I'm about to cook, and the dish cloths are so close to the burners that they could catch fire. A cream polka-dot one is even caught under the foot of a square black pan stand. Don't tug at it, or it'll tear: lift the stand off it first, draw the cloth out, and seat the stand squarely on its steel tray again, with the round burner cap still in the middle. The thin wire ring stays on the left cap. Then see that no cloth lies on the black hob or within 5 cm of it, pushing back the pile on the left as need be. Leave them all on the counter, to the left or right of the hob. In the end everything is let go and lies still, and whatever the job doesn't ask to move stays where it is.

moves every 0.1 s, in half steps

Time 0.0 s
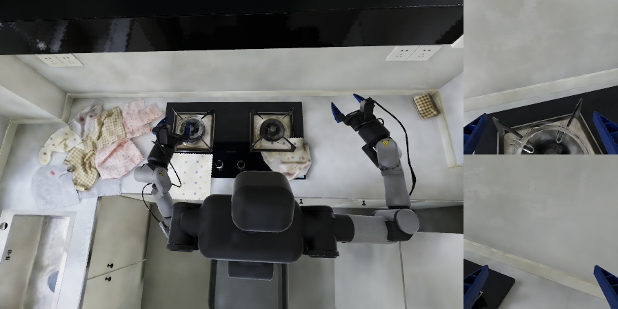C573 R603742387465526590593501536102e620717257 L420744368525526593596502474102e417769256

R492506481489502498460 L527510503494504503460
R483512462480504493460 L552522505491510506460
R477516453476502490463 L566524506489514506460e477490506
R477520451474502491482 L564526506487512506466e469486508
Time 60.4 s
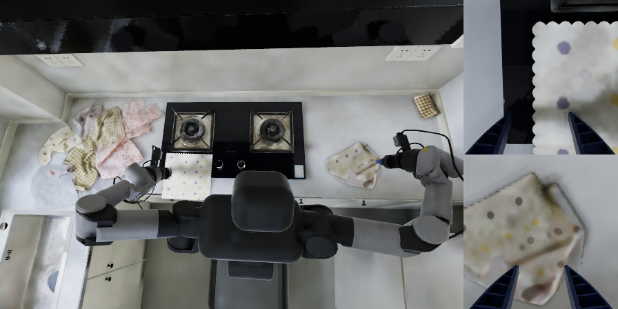C573 R647768323491596528600508505044e621689248 L391793321500594534600500498055e380676258

L502504502502502500460
L500508500502502500460
L500506498500500498460
L501506496498498498476
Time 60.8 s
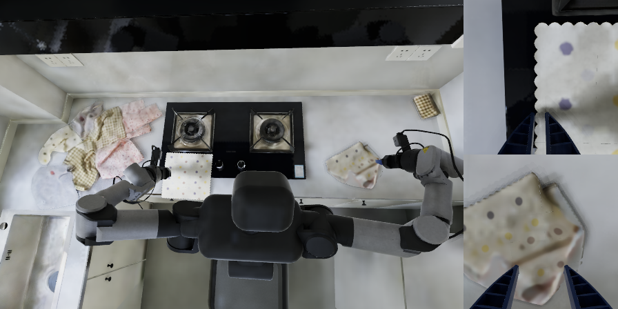C573 R647768323491596528600508505044e621689248 L391794322501594535600500497009e380676258

L505504495498500498490
L503502495498500500492
L501502496500500500492
L502502498500500500492
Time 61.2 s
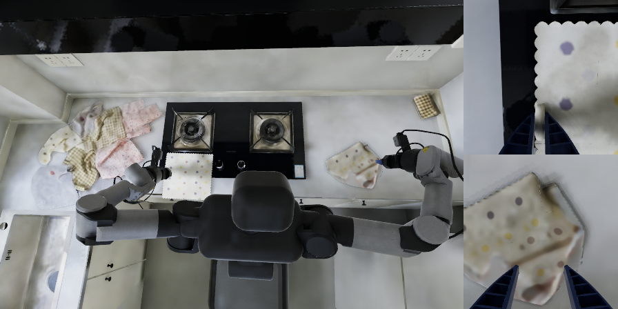C573 R647768323491596528600508505044e621689248 L391794321501594535600500497009e380675258

L467474496501500506492
L432446496504498511492
L407432501509496517492
L407434501509498517492
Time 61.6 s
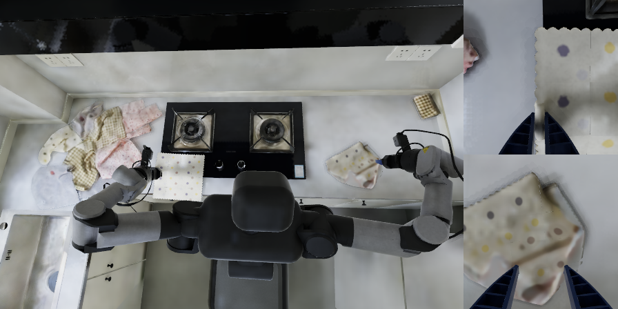C573 R647768323491596528600508505044e621689248 L381786320495593537600506497009e383669254

L415452502507498517492
L420470505507496515492
L429480503506498513492
L425486502505496513492
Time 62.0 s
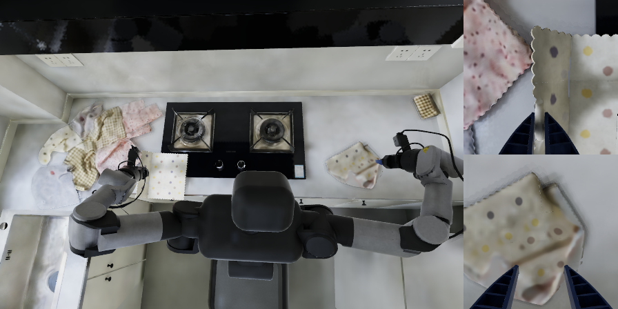C573 R647768323491596528600508505044e621689248 L363779321484590541598518499009e386665252

L423492502505498513492
L427496503506500513492
L427496501506498513492
L427496503506498513492
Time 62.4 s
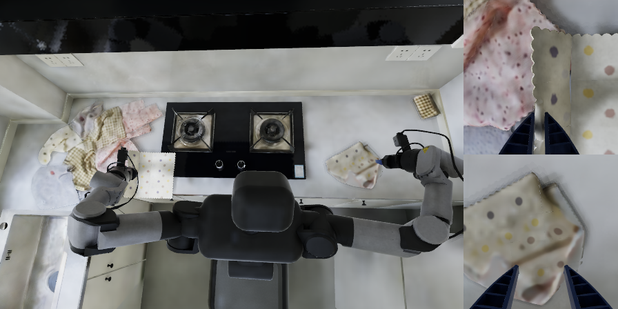C573 R647768323491596528600508505044e621689248 L348778321475586544596527501009e385667253

L428496505506500513492
L430496507505500513492
L426498508505498513492
L429498511506498513492
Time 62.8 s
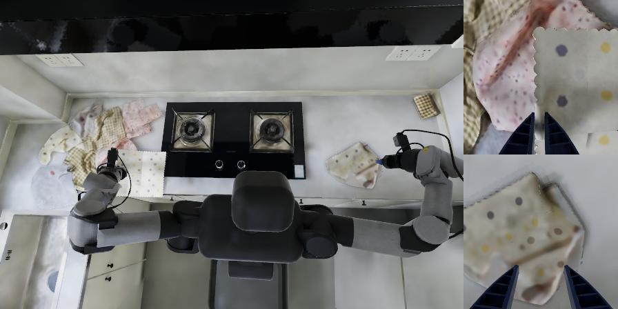C573 R647768323491596528600508505044e621689248 L333777322467582547593536503009e382671254

L432502515506500509492
L433504521505500507492
L430508517503500508492
L432512519501500508492
